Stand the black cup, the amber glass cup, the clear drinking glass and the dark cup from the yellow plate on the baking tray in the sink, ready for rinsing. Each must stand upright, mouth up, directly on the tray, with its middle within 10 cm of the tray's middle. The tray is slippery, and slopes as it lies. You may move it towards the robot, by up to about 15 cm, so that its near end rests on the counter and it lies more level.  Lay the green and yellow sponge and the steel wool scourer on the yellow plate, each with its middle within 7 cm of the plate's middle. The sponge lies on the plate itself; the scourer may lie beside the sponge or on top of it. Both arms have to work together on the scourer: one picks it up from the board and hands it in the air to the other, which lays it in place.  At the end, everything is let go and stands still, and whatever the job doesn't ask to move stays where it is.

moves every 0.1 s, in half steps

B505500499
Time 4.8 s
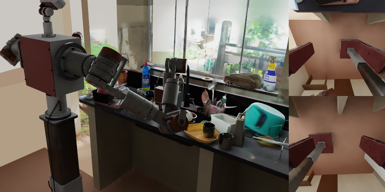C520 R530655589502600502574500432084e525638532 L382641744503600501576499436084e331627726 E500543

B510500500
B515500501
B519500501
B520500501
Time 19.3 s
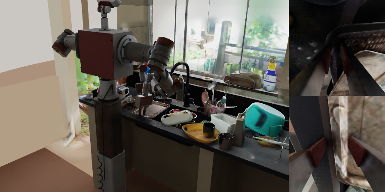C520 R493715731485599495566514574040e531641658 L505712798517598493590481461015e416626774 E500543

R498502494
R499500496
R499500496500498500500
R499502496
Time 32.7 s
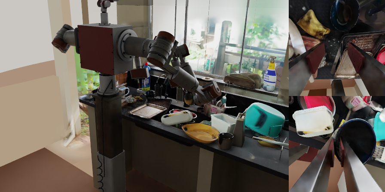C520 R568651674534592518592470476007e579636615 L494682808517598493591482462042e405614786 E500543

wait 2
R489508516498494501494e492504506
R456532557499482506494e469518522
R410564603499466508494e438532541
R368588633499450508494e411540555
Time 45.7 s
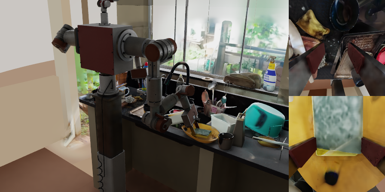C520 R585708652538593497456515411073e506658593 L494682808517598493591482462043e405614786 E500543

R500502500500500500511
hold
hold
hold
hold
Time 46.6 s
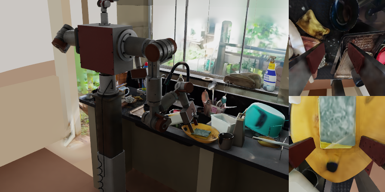C520 R582701652536593497457514411083e507658596 L494682808517598493591482462043e405614786 E500543

R515440519505496509500
R533432533508496514500
R546422540512496516500
R549420540514494517500
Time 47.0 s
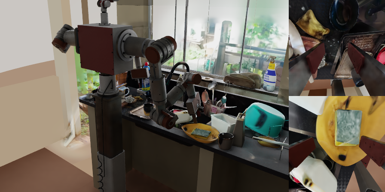C520 R588687659526596504458515410083e519657607 L494682808517598493591482462043e405614786 E500543

R544432534511496514500
R536442530509496511500
R518470514505498506500e543490519
R505492503e517498499
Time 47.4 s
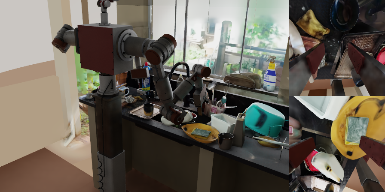C520 R595677664520597511459518411083e532654616 L494682808517598493591482462043e405614786 E500543

hold
hold
hold
L504506499499502496500e498504497
L516522500496506485500e484522492
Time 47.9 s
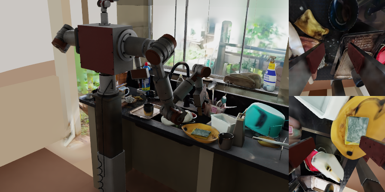C520 R595677664520597511459518411083e532655616 L496683807520598493589479460043e403616785 E500543

L525538503496510472500e468540485
L530546512498512461500e450556478
L525548529503510455500e439562471
L513544546511506453500e433564466
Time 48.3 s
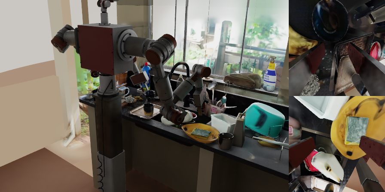C520 R595677664520597511459518411083e532655615 L502692812548587491575454452042e394627780 E500543

L496538556517502456500e432558465
L484530561518498465500e440548466
L481522553516496475500e455534472
L484512535510496484500e472520484
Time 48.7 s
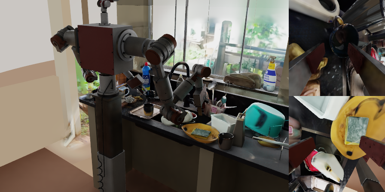C520 R595677664520597511459518411083e532655615 L499698824567574502563445445042e383636774 E500543

L491504512503498495500e488506494
hold
hold
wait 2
L507506502
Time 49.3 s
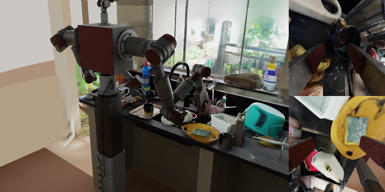C520 R595677664520597511459518411083e532655616 L498699825568573503563444445042e382637774 E500543

L514514505501500502500
L514516502
L517512502
L515514503
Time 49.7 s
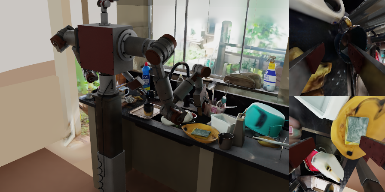C520 R595677664520597511459518411083e532655616 L500703826567574503563445445042e385636774 E500543

L515514503501500502500
L514512502
L516512500
L510508503500500500460
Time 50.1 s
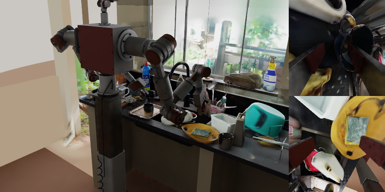C520 R595677664520597511459518411083e532655616 L503706826567575504564446445033e389635774 E500543

L503500500500500500460
L500498500501500502477
hold
hold
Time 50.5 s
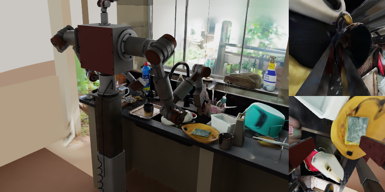C520 R595677664520597511459518411083e532655616 L504706827567575504564446445005e389635774 E500543

hold
L499482498
L499464496
L489456483
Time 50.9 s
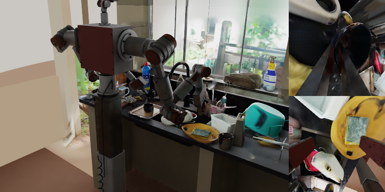C520 R595677664520597511459518411083e532655616 L505700825567574503563446445005e388635774 E500543

L482454471
L484460470
L482472471
L489486486
